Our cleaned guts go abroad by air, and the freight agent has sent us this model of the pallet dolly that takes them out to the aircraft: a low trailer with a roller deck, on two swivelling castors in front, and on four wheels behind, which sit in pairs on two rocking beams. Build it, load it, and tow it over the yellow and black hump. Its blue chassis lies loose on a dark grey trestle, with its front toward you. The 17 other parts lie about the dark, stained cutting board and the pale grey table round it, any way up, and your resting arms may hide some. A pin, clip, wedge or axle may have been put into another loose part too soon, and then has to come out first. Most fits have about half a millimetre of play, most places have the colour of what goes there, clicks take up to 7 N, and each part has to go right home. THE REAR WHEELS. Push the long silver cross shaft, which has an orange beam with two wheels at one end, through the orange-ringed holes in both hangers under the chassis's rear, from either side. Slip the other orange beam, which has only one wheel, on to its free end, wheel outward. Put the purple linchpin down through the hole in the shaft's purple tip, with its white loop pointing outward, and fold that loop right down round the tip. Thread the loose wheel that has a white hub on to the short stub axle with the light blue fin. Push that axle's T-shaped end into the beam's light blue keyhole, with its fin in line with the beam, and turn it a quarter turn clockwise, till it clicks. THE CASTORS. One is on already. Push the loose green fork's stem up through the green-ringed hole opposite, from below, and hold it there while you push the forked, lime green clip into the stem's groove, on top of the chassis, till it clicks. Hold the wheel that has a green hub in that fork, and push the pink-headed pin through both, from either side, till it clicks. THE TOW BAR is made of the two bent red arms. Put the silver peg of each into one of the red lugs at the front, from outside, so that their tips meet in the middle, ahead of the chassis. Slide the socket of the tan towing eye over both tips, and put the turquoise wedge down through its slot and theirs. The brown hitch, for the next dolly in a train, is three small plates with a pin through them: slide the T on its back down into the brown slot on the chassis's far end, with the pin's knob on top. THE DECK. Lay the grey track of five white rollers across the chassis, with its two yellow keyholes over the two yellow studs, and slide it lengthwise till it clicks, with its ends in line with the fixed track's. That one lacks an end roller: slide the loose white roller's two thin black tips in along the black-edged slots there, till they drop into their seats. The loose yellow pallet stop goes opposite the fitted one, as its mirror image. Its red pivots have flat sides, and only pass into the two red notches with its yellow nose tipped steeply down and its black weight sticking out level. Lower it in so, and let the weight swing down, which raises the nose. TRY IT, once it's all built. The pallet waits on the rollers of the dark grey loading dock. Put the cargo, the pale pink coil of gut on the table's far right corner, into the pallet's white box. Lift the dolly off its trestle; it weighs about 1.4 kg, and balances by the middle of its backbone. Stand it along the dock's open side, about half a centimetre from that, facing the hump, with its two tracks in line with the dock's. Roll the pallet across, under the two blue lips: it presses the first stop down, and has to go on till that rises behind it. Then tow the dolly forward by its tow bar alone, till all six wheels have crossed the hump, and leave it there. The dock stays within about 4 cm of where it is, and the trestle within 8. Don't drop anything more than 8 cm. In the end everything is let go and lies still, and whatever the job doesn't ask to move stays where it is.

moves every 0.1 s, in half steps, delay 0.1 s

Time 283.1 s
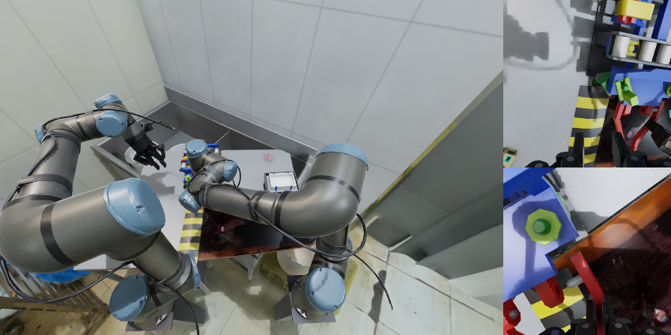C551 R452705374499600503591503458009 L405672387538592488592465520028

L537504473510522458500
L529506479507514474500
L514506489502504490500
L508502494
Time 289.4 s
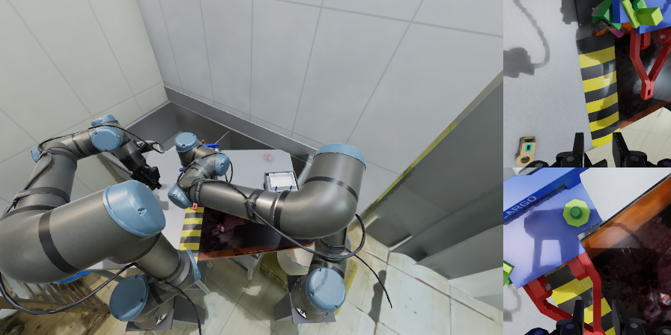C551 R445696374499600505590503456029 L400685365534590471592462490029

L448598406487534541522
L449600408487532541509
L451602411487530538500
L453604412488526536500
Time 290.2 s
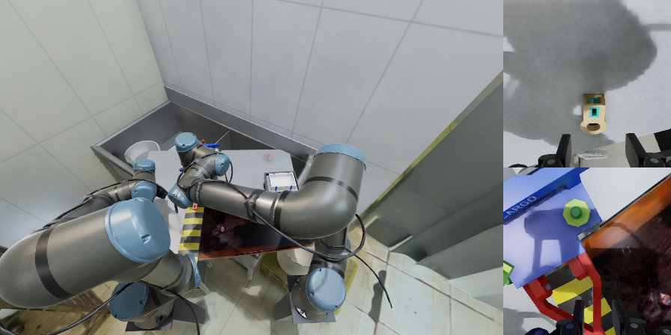C551 R445696374499600505590503456029 L383720334481587455592500461051

L494518489
L496508495
hold
hold
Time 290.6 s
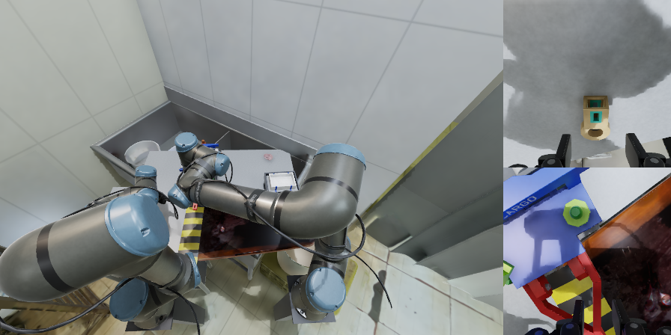C551 R445696374499600505590503456029 L382724332480587455592501460051

L496510495
L494520489
L489538480
L488548476
L488546476
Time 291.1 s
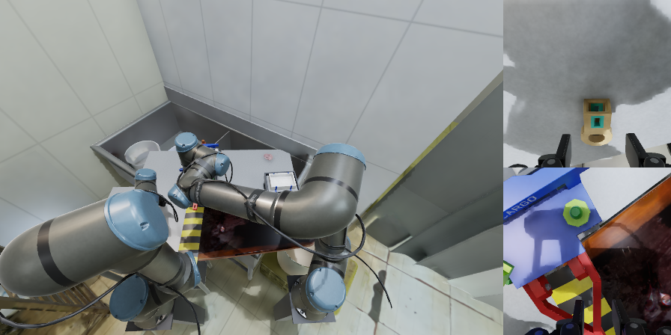C551 R445696374499600505590503456029 L381729329480587455592501460051

L492538481
L494524487
L497516493
L497506497
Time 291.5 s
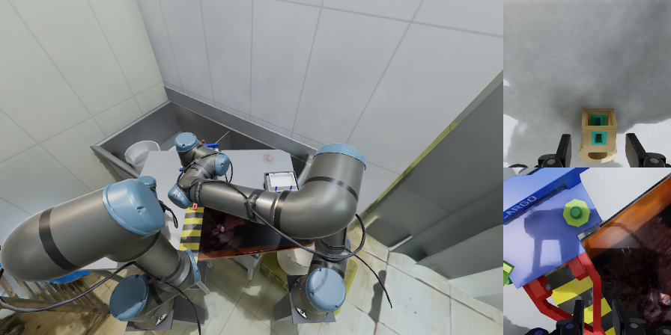C551 R445696374499600505590503456029 L380734326480587455592501460051

hold
L499500498498500501460
L499500498498500501460
L500500500500500500460
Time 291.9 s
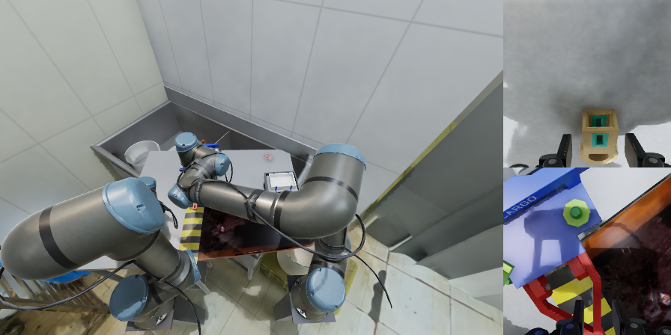C551 R445696374499600505590503456029 L379735326479587455592501460034

L498500501500500500466
L501500502500500500471
L500500500500500500471
L500500500500500500471
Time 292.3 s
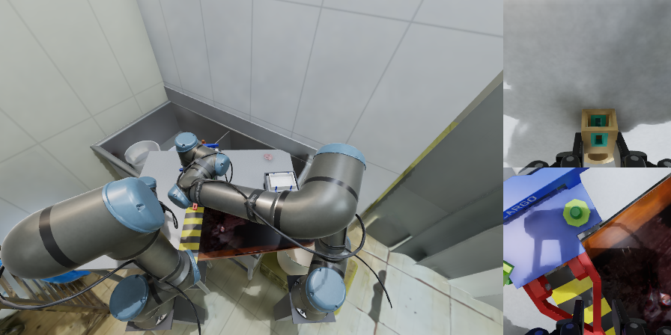C551 R445696374499600505590503456029 L379735326479587455592501460028

L500490500
L500480500
L500458500
L498442501
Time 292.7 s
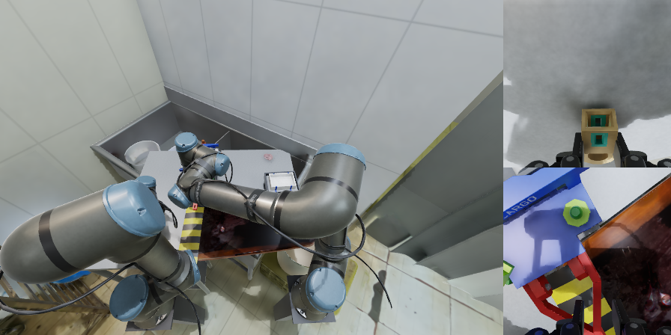C551 R445696374499600505590503456029 L380732326480587454592500460028

L498446501
L498460501
L500482500
L498492501
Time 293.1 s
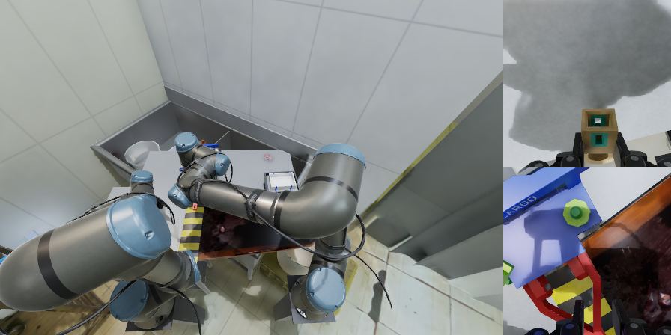C551 R445696374499600505590503456029 L379724326480587455592501460028

hold
hold
R505492503 L508490504
R511482507 L518482509
R532462521 L548464521504494499490
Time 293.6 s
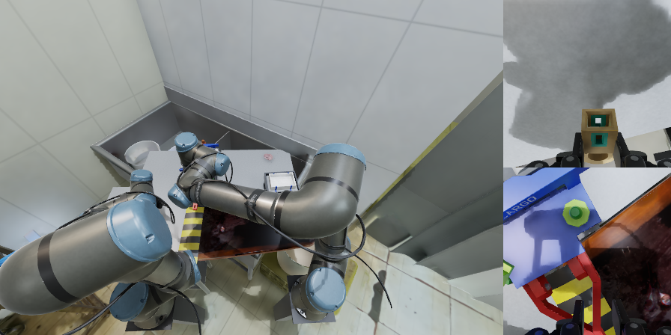C551 R446696374499600504590503456029 L380723326480587455592501460028

R548448531 L569454529509488498490
R573436546 L601444539513480500490
R585432555 L618446541514474499490
R597434563 L632452543513468497490
